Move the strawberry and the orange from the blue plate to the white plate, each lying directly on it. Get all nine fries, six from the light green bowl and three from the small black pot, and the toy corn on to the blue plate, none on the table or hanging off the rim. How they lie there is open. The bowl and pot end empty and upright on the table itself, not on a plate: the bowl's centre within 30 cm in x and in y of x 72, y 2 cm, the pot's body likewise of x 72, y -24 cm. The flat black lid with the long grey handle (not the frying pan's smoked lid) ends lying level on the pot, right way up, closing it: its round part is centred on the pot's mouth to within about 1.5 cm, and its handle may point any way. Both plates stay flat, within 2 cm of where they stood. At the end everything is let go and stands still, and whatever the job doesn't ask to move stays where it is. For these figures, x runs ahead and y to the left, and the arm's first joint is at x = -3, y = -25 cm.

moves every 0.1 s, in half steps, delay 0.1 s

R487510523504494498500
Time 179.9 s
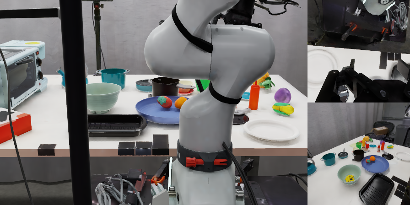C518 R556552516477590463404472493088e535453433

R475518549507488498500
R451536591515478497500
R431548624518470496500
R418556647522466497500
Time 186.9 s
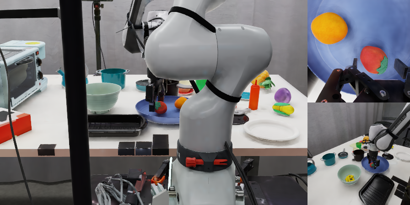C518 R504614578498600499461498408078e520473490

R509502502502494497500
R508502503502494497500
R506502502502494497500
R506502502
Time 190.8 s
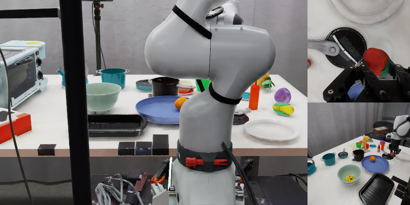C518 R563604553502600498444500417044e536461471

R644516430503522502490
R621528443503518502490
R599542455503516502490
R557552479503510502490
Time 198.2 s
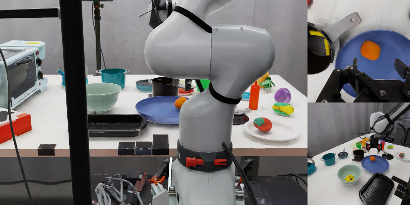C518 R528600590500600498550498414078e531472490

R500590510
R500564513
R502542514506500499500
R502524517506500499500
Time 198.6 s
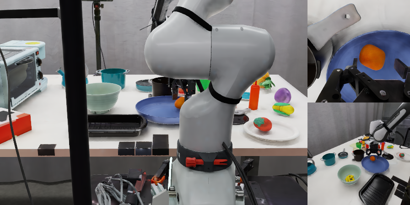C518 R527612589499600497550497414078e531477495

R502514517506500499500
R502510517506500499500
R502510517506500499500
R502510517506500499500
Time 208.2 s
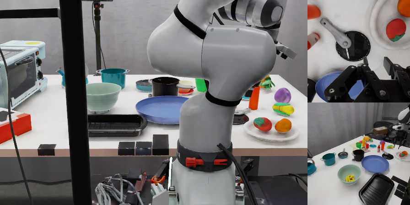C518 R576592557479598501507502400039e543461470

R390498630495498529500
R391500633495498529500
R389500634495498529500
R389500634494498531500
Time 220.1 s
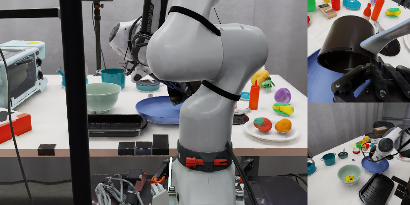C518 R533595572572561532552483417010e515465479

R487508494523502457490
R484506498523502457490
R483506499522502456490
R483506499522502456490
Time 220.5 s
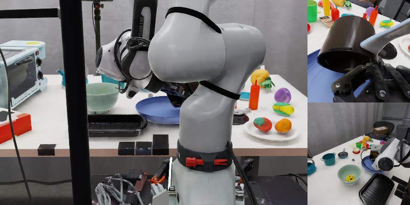C518 R531597570582542538549482415010e507471483

R484506500520502462490
R487506500518502468490
R495502503513502477490
R499498504507504485490
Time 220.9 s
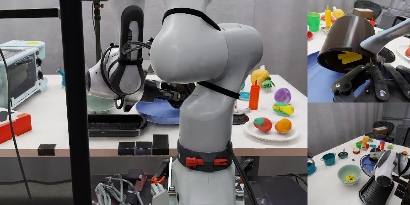C518 R528598569588525542546482413009e498478487

R503494505505504491490
R505492504502504494490
R506492499502504494490
R507494498502504494490
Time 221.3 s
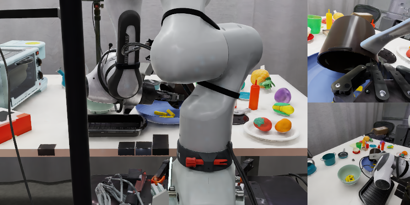C518 R527598570588521542546483413009e496480489

R505498497
hold
hold
hold
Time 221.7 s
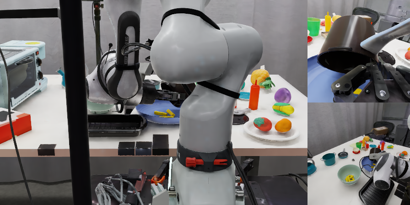C518 R528597570589518541544482412009e496481489

hold
hold
hold
hold
hold
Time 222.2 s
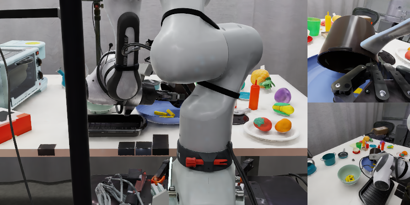C518 R528598570589518541544482412009e496481490

hold
hold
hold
hold
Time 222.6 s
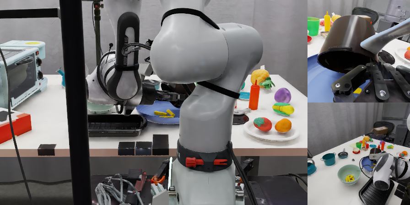C518 R528598570589518541544483412009e496481489

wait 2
R499470504497500508490
R499444512494502513490
R495428529489506537490
R491424544482508562490
R491438557478508580490
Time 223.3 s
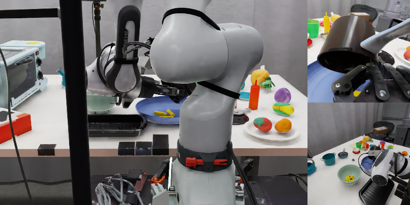C518 R527593572589526537542485411009e500476487

R492450562478506587490
R490468561479506585490
R486484560479504585490
R479496560480504584490
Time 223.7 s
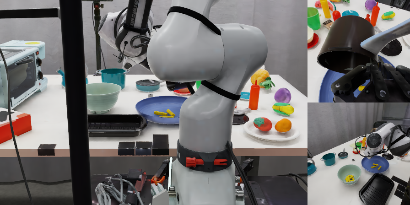C518 R527586580575560528540493408009e513466480

R475498564481504582490
R474496569483504583490
R475494574484504582490
R477494578487502581490
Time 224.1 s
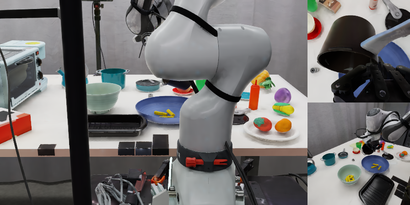C518 R525585587542589514534499406009e521464479

R479498585487504581490
R479502588487504581490
R483504586484504579490
R482504588483504580490
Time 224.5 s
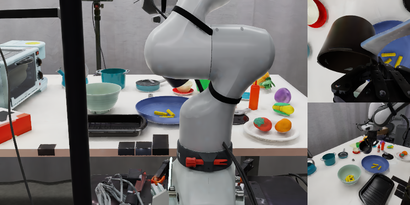C518 R521583595500600506526505404009e529467483

R482502588484504582490
R484512589485506580490
R486524589485506577490
R493546573490504558490
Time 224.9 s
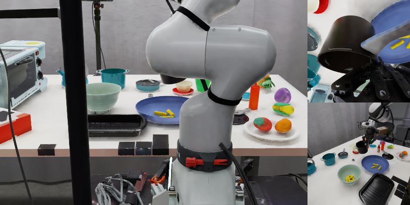C518 R518581605455589497517505402009e541478495

R496562558495500539490
R498564539500498520490
R493554525501496508490
R495542516502496504490
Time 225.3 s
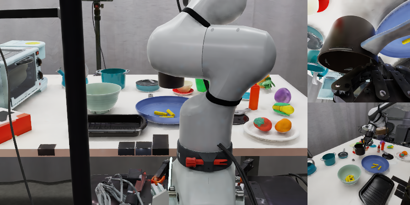C518 R518589611438578495513504401009e548491504

R500536513
R504538511
R507544511
R507548511
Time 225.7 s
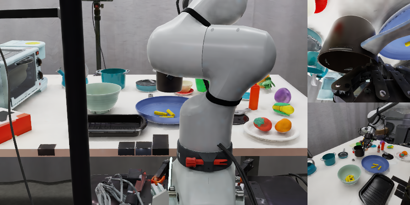C518 R516592612436577494513503401009e549494506

R509550512504496498490
R510552513505498497490
R509552515505498497490
R509550515507498495490
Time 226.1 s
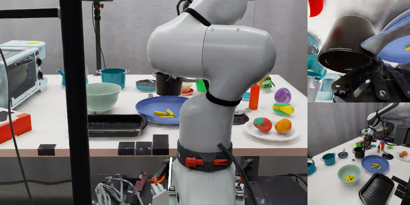C518 R516597611436576493514503401009e549496507

R509546515507498495490
R509536515507498495490
R509528515507498495490
R509522515507498495490
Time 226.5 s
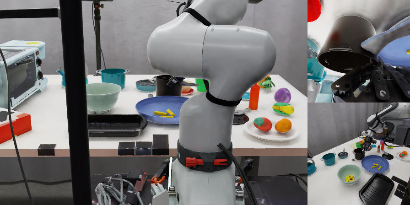C518 R516600612435576493514503401009e550498508

R509520515507498495490
R509522512507498495490
R509522512504498495490
R507520508
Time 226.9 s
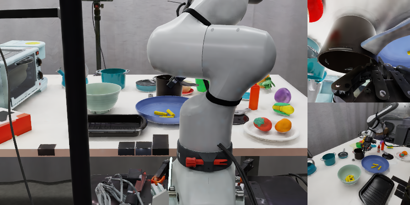C518 R517601612436576494514504401009e550499508

R508516506
R506510505
R506504502
R504502498
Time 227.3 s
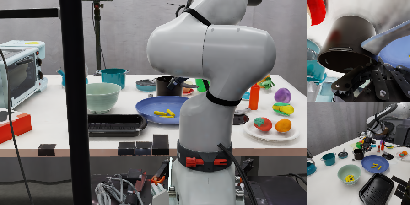C518 R517603614437577494515505401009e549500509

R502502497
R502502497
R502502497
R502502497
R501502496
R501502496
R501502496
R501502496
R501502496
R501502496500500500530
R501502496500500500530
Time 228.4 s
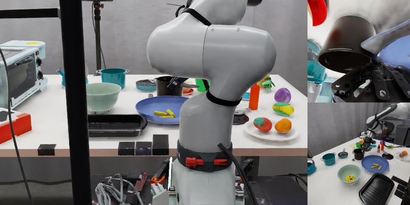C518 R517603614437577494515505401009e549500509

R501502496500500500529
R500498497500500500521
R498496499500500500512
R498494499
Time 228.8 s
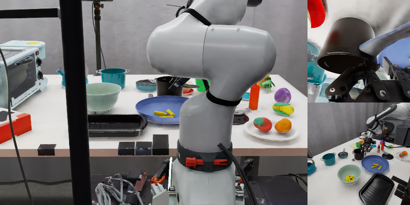C518 R518604613437578494515504401037e549501509

R497494500
R497494500
R498494499
R498494499
R498494499
R498494499
R498496499
R508468499
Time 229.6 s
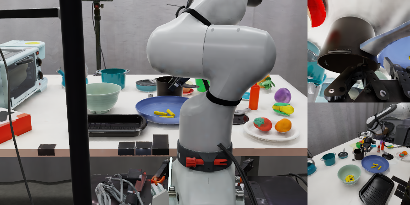C518 R517603613437578494515505401040e549500509

R516442500
R535420492494518498500
R548406481487534497500
R564428464479554494516
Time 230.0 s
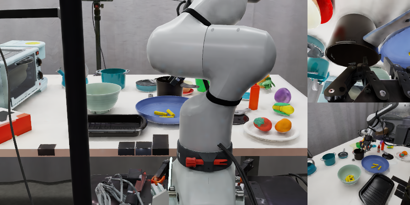C518 R520596615438578497511505401039e549497507

R573456453473570492516
R576484448472582491514
R574500444469588491505
R573504443469590491500
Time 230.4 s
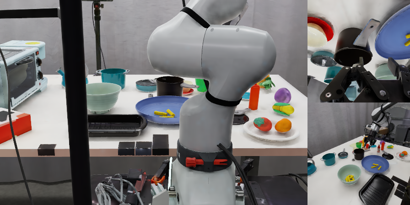C518 R531589611443582507479493402056e549485500

R573500446470592489500
R572496447470592489500
R570494450470592489500
R568492452470592489500
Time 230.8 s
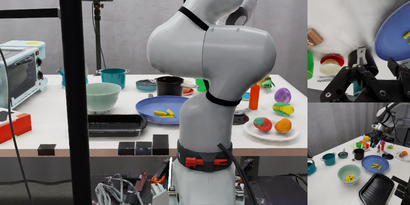C518 R544590605454587516439482423056e546477493

R570494453473592489500
R573496453471590488500
R575498452470590487500
R577498454470588487500
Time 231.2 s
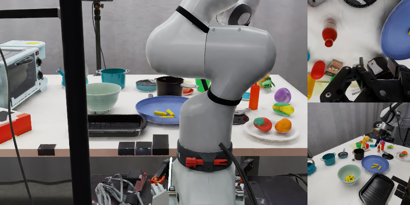C518 R555590599468592521411478461056e542471487

R577498457471588485500
R577500457471588485500
R577500457471590485500
R578502459473590486500
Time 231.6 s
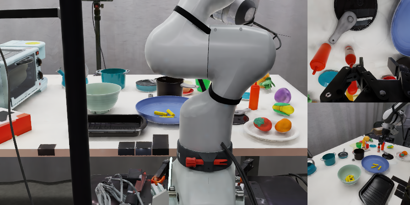C518 R567589592483597516402482506056e540469485

R576506461473588486500
R572528460471586488500
R572552460470582489500
R553570475476560491500
